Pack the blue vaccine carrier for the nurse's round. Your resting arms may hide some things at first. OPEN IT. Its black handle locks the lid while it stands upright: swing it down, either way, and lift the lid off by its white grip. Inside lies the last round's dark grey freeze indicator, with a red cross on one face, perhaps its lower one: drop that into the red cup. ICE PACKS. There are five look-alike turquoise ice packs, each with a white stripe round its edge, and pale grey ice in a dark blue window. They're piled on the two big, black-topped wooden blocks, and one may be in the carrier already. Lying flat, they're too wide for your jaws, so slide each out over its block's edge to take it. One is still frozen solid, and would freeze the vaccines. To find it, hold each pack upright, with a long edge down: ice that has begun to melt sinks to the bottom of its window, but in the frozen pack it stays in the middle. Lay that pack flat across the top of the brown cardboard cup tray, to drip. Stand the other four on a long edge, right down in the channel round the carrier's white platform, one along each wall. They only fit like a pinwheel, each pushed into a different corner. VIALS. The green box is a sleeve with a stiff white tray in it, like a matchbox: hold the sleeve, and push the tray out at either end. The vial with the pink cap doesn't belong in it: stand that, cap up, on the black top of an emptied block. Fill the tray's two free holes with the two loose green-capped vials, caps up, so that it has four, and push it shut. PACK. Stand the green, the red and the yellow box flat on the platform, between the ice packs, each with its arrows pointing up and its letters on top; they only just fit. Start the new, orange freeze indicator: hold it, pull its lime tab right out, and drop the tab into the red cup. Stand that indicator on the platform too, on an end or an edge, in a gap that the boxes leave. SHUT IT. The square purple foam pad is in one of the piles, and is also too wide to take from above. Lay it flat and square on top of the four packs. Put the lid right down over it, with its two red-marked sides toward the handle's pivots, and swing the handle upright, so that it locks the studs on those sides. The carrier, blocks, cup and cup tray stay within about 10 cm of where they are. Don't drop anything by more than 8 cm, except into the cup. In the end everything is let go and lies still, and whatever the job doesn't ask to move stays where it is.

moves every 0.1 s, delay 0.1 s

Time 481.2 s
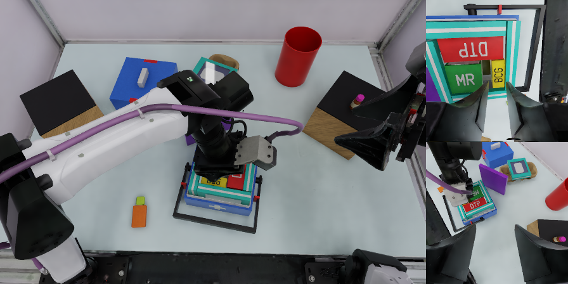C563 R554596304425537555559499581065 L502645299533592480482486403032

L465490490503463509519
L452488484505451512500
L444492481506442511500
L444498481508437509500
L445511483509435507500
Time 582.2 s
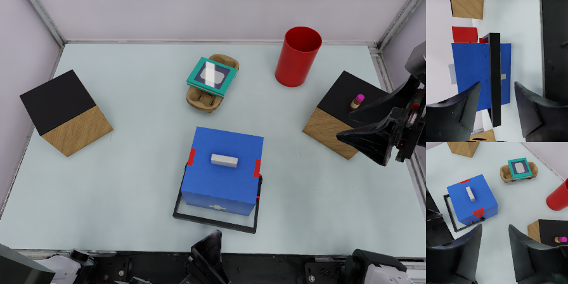C563 R554596304425537555559500581045 L504660265570531565492593464055

L500497500
L501498499
hold
hold
hold
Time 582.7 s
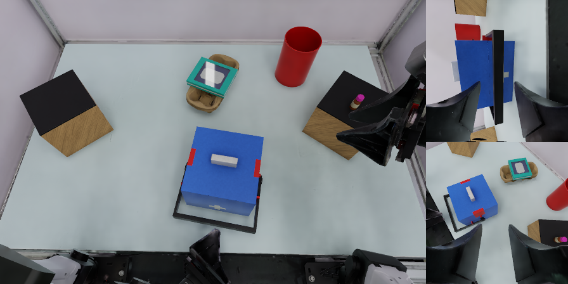C563 R554596304425537555559500581045 L503659266569529566494594466055

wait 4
L506501505499501499500
L510503510499503498500
L512506516500503498500
L511510522
L507513521501501502500
L503513518500501503500
L501511511
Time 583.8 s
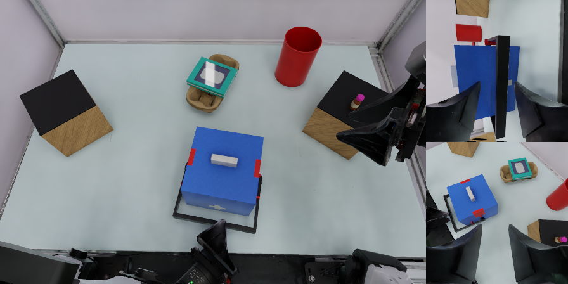C563 R554596304425537555559500581045 L507660272569527567496594466055

L499509506
L499508503
L498508502
L497508502
L497508503
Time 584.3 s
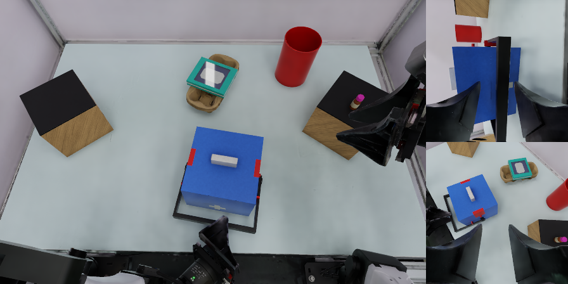C563 R554596304425537555559500581045 L508661273570527566496594466055

L496508503
L496507502
L498504501
hold
hold
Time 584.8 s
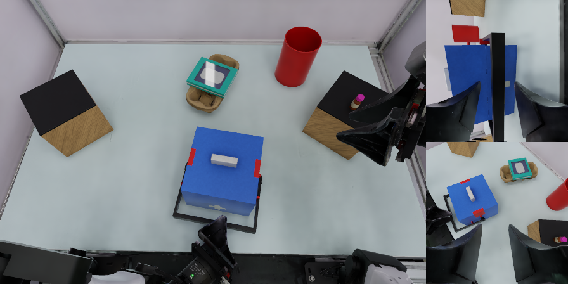C563 R554596304425537555559500581045 L507663274570529565493594465055

hold
L499500500500499500494
L499500500501499500494
L499500500501499500487
L499500500500499500487
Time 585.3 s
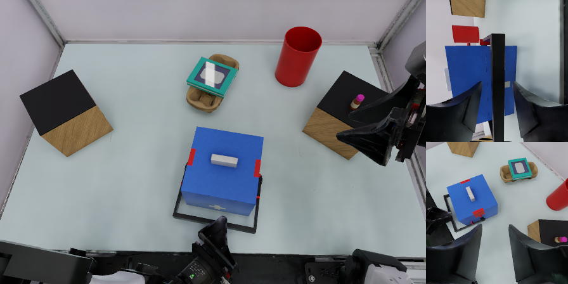C563 R554596304425537555559500581045 L507663273570529565493594465049

L499499500500499500487
L500498500500499500487
L500498500501499500487
L500498500501499500487
L500498500500499500487
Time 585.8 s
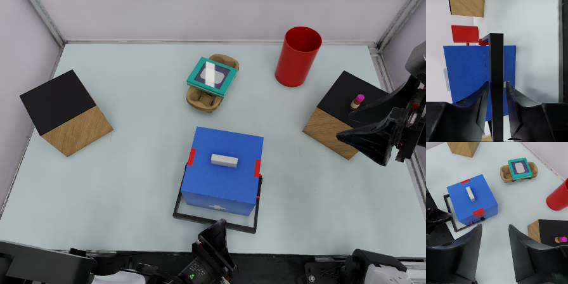C563 R554596304425537555559500581045 L507663274569529566493594466024

L500498500500500500487
L500498500500500499488
L500498500500500499494
L500498500500500499494
L500498500500500499494
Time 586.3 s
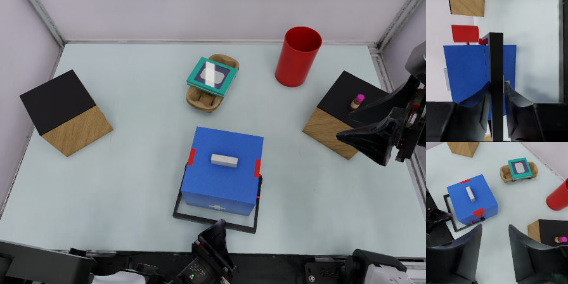C563 R554596304425537555559500581045 L507663274569529566493594466021

L500498500500500499504
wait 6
L499495500494500504500
L498491501488501508500
L498480503482502509500
L498475505479502510500
L499475508477503510500
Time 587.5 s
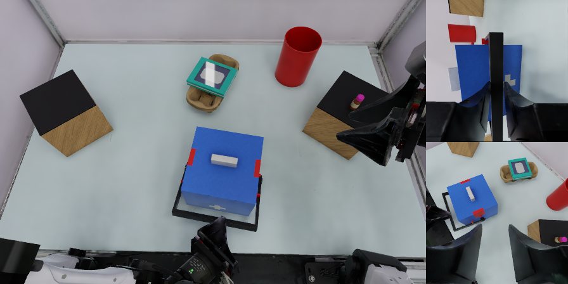C563 R554596304425537555559500581045 L507656275569537562492590456021

L500477509476503509500
L500481510473504510500
L501484511471504510500
L501484513467505511500
L502484514464505510500
